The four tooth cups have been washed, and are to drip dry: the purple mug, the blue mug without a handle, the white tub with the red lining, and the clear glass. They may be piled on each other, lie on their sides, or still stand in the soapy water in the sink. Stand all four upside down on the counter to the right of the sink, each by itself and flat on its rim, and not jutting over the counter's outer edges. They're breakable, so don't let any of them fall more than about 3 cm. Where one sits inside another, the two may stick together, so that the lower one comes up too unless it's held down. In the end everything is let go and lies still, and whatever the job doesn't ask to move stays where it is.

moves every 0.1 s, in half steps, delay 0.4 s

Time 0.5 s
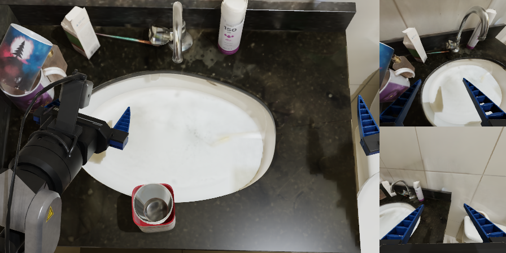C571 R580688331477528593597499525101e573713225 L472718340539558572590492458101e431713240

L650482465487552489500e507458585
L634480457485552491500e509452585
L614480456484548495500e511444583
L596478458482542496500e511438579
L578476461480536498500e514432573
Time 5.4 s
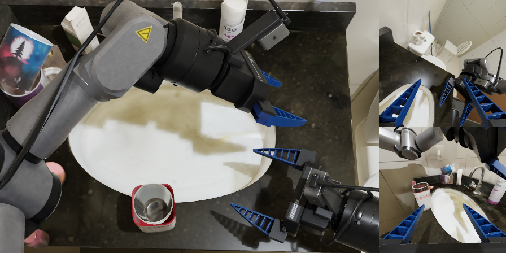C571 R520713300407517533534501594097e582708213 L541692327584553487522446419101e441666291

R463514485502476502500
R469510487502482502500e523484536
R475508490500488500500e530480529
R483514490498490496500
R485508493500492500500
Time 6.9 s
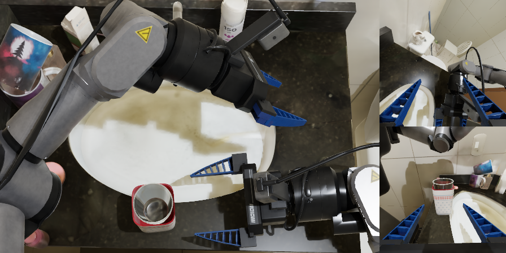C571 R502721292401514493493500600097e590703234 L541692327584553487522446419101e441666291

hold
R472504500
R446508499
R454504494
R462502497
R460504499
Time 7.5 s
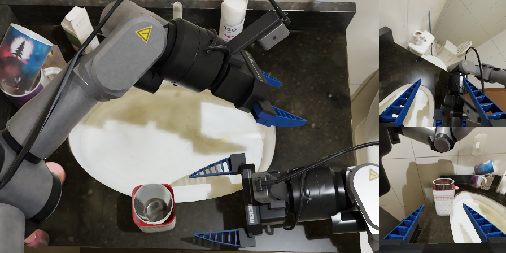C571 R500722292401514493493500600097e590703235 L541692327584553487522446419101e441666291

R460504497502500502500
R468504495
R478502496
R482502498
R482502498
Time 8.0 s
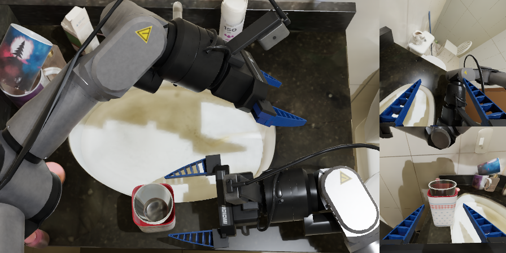C571 R489723291401513493493500600097e585706237 L541692327584553487522446419101e441666291

R484502499
R486502499
R486502499
R486502499
R488502499
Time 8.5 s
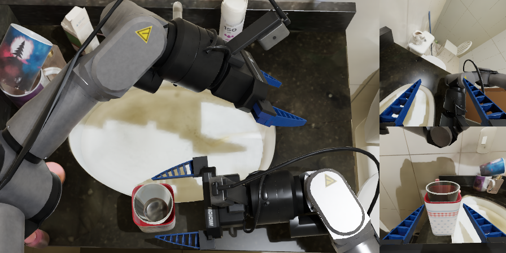C571 R484724291401513493493499600097e582707237 L541692327584553487522446419101e441666291

R494500499
hold
hold
hold
R498500500500500500460 L498500500500500504487
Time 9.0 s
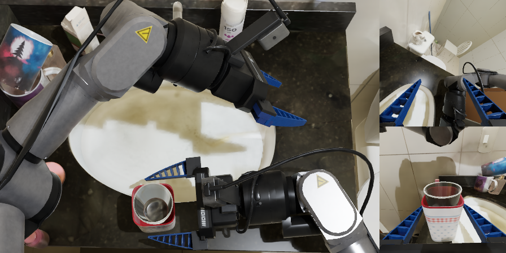C571 R482724291401513493493499600097e581707238 L541692327584553487522446419101e441665291

R498500500500500500460 L494502499499500508487
R498500500500500500468 L492502499499500510492
R500500500500500500484 L492504499501500510500
R500500500500500500484 L494504499501500510500
R500500500500500500483 L494504497501500512500
R518486502 L494504499503498512500
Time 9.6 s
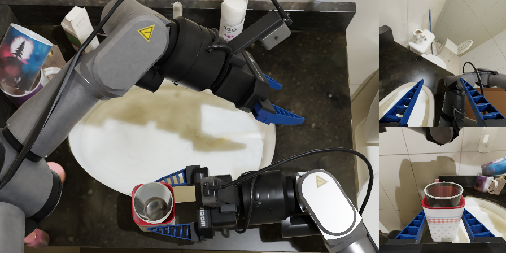C571 R482724291401513493493499600068e581707238 L540692327581557487525446419088e441664291

R538472505 L496506502505498510500
R555464509502502500490 L498504500505500508500e496476504
R561464509502504500490 L498504500505500508500e496474504
R563464510500506498490 L496504500505498510500
R565468514500510496490 L498504498503500508500
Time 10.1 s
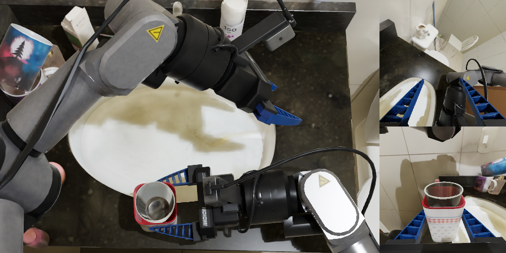C571 R485722291401513493493499600068e584706237 L539693327576564489530450419088e442660292

R569474516501512494490 L498502500503500506500
R569478516501514494490 L498504500503500508500
R545484512500510496490 L500504498503500506500
R545490514500510496490 L502502498502500504500
R559492519501512494490 L500504498503500506500
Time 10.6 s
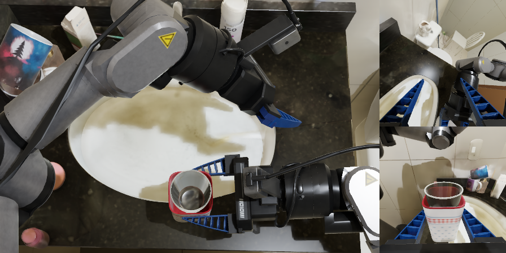C571 R501714295401516499499499600068e593701234 L539694327572569491534455417088e442656292

R572492524501514490490 L500504498503500508500
R547494516501508494490 L500502496
R545496518502506496490 L502502498502500504500
R558500523503506494490 L500504498503500506500e504478502
R570502530503508490490 L500504496503500508500e506476503
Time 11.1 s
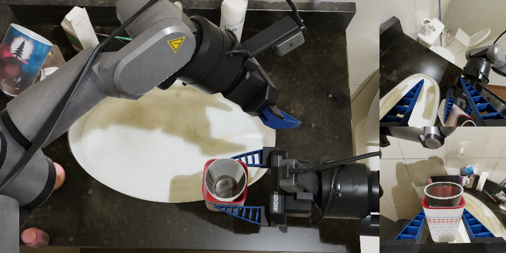C571 R516711300403522510510498599068e600696230 L539695327568573494536459416088e442654293

R545500518501504494490 L498502500501500506500
R542498524495506494490 L500500498501500506500
R553502533491510491490 L502500496501500508500
R559502539489512489490 L502500496503502508500
R547504540489510485490 L502500496501502506500
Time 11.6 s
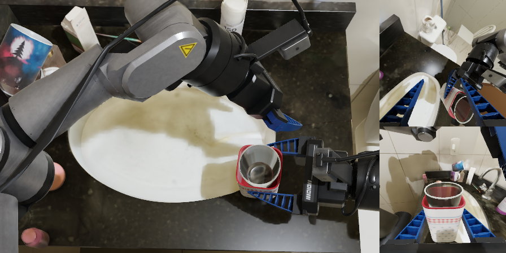C571 R528712305405527516515496599068e605691230 L539695327565576495538462415088e444651293

R537504539491508483490 L502500496501500506500
R527502534493506485490 L502498496501500506500
R522502528493504489490e514468527
R514502523497500490490e512470525 L500500498500500504500
R512504521501498488490 L500502498499500506500e508478499
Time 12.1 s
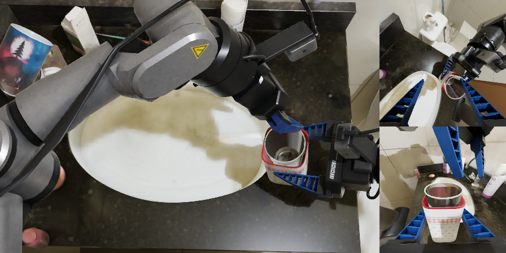C571 R541714315411541521525505597068e609685235 L540695326560580496540466415088e446648293

R508502519503500490490 L502500498e506476499
R507500513503500492490 L498498502502500504500
R505500510501498492490
R505500512501498492490 L500498500502500504500
R507498513503498494490 L502498498
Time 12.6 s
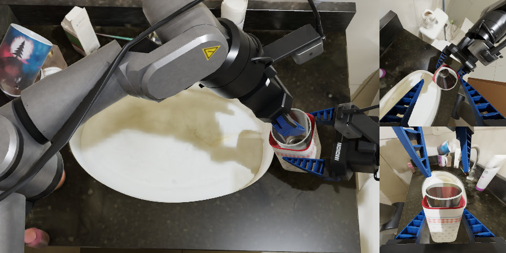C571 R544715320415549521526504597068e611680240 L540695325558582496540467414088e448646293

R507500511501498494490 L502498496
R503500506e507482507
R502496502e508486501
R502496500
hold
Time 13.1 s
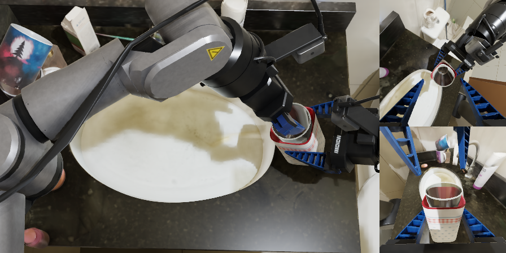C571 R545716322418554520525502597068e611678243 L540694325556583496541469414088e448644293

hold
R502496500
hold
hold
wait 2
L506514499500500502493
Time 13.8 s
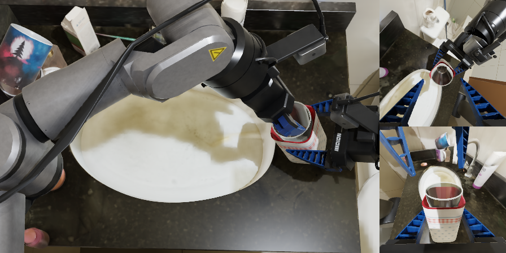C571 R545716323419555520525502597068e611676244 L540694325556583496541469414088e449644293

L512526497500500502493
L512530495
L508524497
L504518496
L504514496
L504514496
L504514496
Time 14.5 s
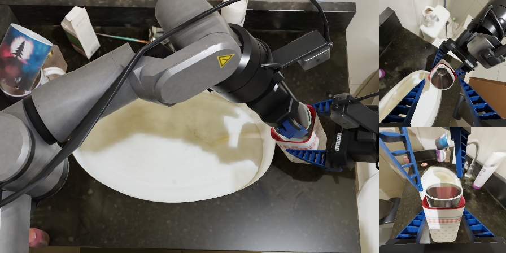C571 R545716323419555520525502597068e611676244 L543699325555583497541469414081e451646293

L504514496
L504514496
L504512496
L502508498
L500504498
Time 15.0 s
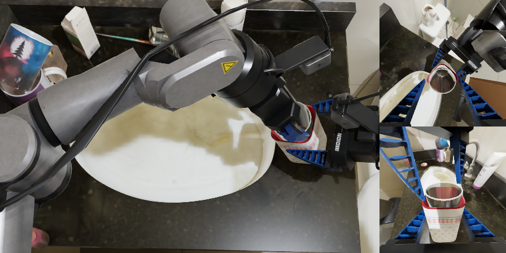C571 R545716323419555520525502597068e611676244 L544702324555583497541469414081e451647293

hold
hold
L500502500502500502464
L500502500500500502464
L500500498500500500478
L500500500500500500481
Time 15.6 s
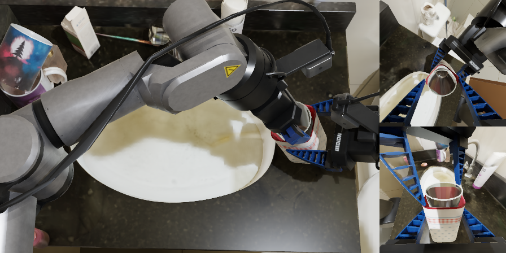C571 R545716323419555520525502597068e611676244 L544703324555583496541469414081e452648293

L500500500500500500481
L500500502500500500481
hold
hold
hold
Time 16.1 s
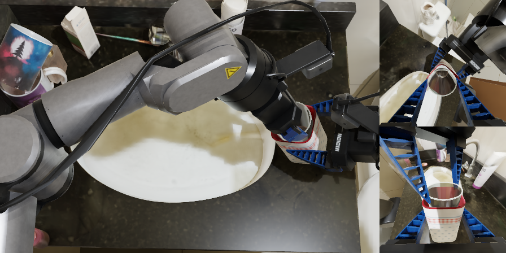C571 R545716323419555520525502597068e611676244 L544703324555584497541470414066e452647293

hold
L492484503
L486468505
R502504502 L473436510
R504506500 L465416511
L463408511
L463408511
L479444508
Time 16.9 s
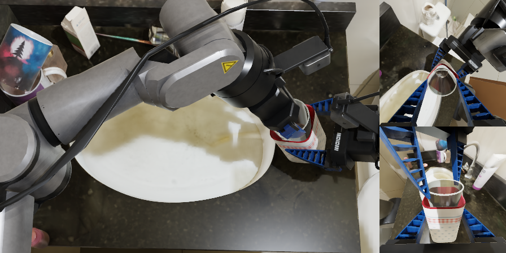C571 R545716323418554520524502597068e611676244 L541698325554584496542469414066e450644293

L498480502e496480498
L502498496e498490498
hold
hold
hold
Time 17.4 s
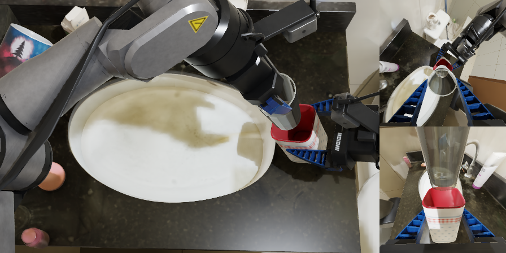C571 R545716323419554520525502597068e611676244 L534682326555584496541469414066e447636292

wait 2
R514498473493506509490 L502502500498500498490
R527496448484514517490 L504506502496498496490
R530502456487512511490 L502506502
R528500454485512513490 L502506502496498498490
R531494444480514520490 L504506502496498496490
R528500456485512515490 L504508502e494494499
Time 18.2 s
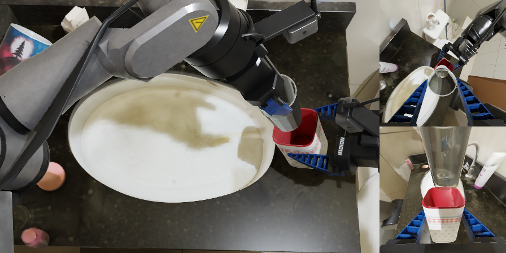C571 R548715317416550520528508596068e613676239 L534682327556583496541468415066e446636292

R526500456482514517490 L506508501496496496490e494494499
R527492446478516524490 L501512506496494496490
R529498440474516526490 L504516504493496493490
R525496446474516526490 L504520504491494491490
R520496454474516526490 L507518507491494491490
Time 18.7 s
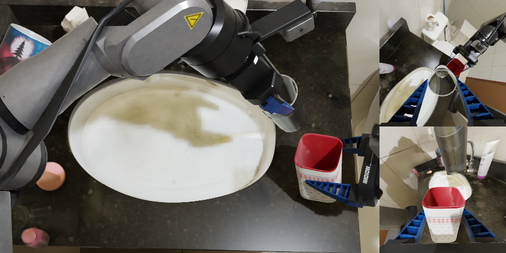C571 R554714306411540523535526590068e616676225 L535683328558581495542465417066e445637292

R518494457475516528490 L506518505491494491490
R515494461475516528490e497490460 L508516505491494489490
R513494465473516528490e499488464 L506516505489494489490
R511500469474514526490 L505514506489492491490
R509498471473514528490 L508516505491492491490
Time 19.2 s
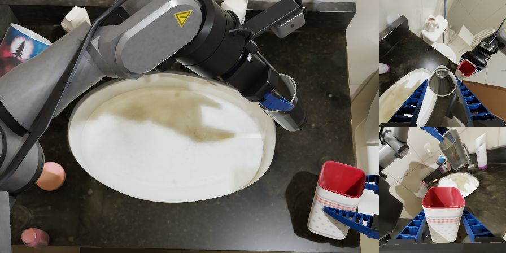C571 R559712292407523528536554576068e615676212 L536688330564576493544456421066e444641293

R508498473473516528490 L508514505491494489490
R508500475473514528490 L506516503491494489490
R508500477475514528490 L508514505491492491490
R508500479476514526490 L506514503491492491490
R506502478473514528490e494492473 L508512503491492489490
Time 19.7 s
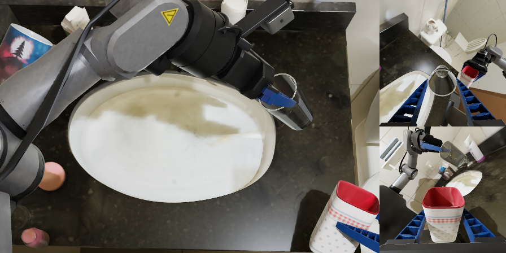C571 R562710284408506538527580553068e613676202 L537692331572569491544445429066e442648293

R506502482473514528490e494494475 L506514501491494489490
R505508484472514526490 L506512503491494489490
R505506486473514528490 L506514503491492489490
R503506486473514528490 L506514503493492489490
R505506488473514528490 L506512501493492489490
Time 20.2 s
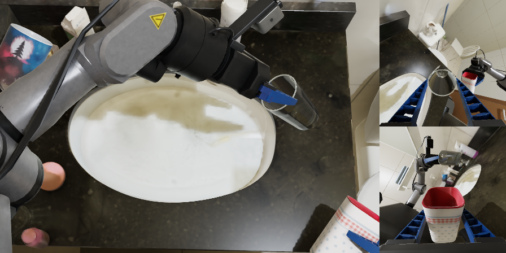C571 R563710279413493549510595531068e610676195 L538695332578562491543436436066e440653293

R503506490475514528490 L504510502493492489490
R503506492475514528490 L504512500491492489490
R503506494475514528490 L504512500491494489490
R500508496475514528490 L506510501493494489490
R500508498475514528490 L508510503493492487490
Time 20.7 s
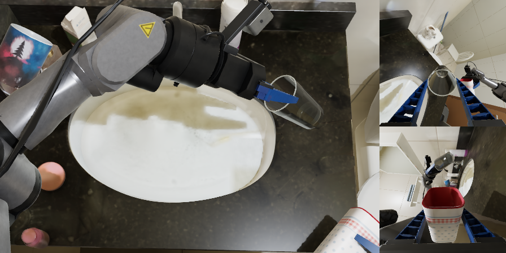C571 R564711276422486561490599510068e607676189 L540698333584554493541429443066e438659292

R500508498477516530490 L506510499491494487490
R498508500477516530490 L506512499491494489490
R496510500475514530490 L506510501491492489490
R498508502477514528490 L506508501491494489490
R498510502477516528490 L506508497491496489490
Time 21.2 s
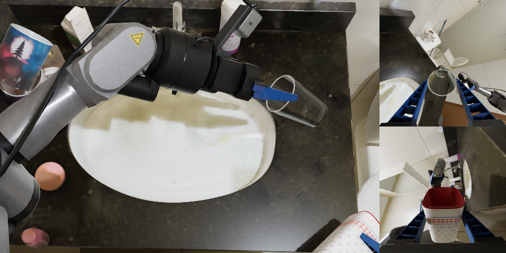C571 R565712276435481574464593492068e603676183 L540701334589545495537422450066e436665290

R498510504479516530490 L506508501491494489490
R496510504479516530490 L506510503491494489490
R495510506479516530490 L506506501489494489490
R495508508479516532490 L506506501489494489490
R495510510479514532490 L504504502491494489490
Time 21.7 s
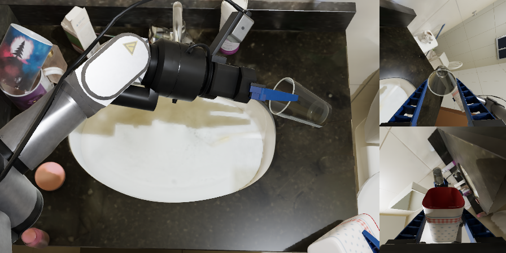C571 R564715277451483586439577481068e598676177 L541703335593537497532415458066e435671288

R495512510481514532490 L504504502491496489490
R495514512483512533490e467512483 L504502502489496489490
R495514516485512535490e467516485 L506502501489494489490
R498514522487512533490 L504502502491496489490
R494516524489510537490 L504500502491496489490
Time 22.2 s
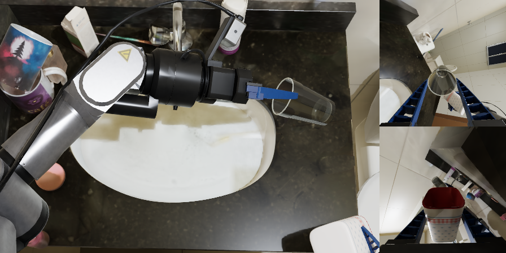C571 R564718279468488594418553479068e592677172 L542704335596527499525409467066e436677286

R493516530493508538490 L504496502491496489490
R495516530497506534490 L504498502493496489490
R496512522500502522490 L502498500495498494490
R497512516501500514490 L502498500496500496490
R499514514501502510490 L502496500496500496490
